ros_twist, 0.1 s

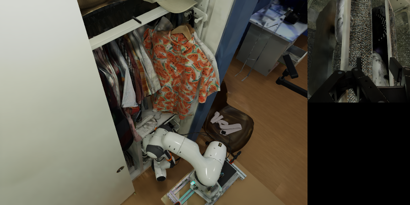R 432 1 -312, 69 -53 -50, -61 -4 -79, 49. Camera -71 483 1409, 45 -37 -81, -64 -77 0

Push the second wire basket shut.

twist: {linear: {x: 0.051, y: -0.003, z: 0.000}, angular: {x: -0.01, y: -0.07, z: 0.01}}
gripper: {position: 0.049}
